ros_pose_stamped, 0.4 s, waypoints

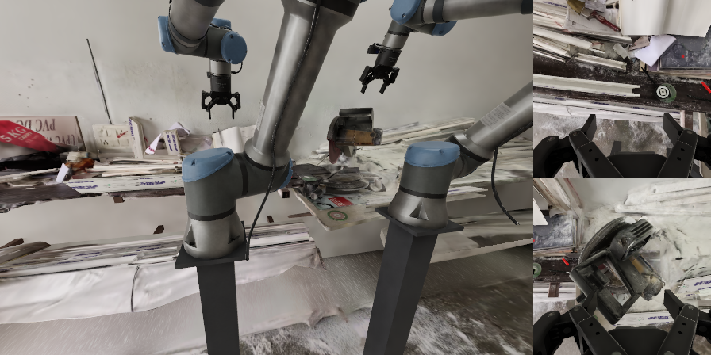R 368 -373 418, 46 -1 -89, -1 -100 0, 87. L 400 284 314, 41 5 -91, 13 -99 0, 87. Camera -453 258 312, 94 -18 -29, -19 -98 -1
right_pose: {position: {x: 0.3680, y: -0.3729, z: 0.4184}, orientation: {x: 0.971, y: -0.003, z: 0.239, w: 0.002}}
right_gripper: {position: 0.0875}
left_pose: {position: {x: 0.4002, y: 0.2843, z: 0.3142}, orientation: {x: -0.975, y: -0.063, z: -0.214, w: 0.014}}
left_gripper: {position: 0.0875}

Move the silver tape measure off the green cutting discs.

left_pose: {position: {x: 0.4443, y: 0.1747, z: 0.1840}, orientation: {x: -0.973, y: -0.137, z: -0.184, w: 0.026}}
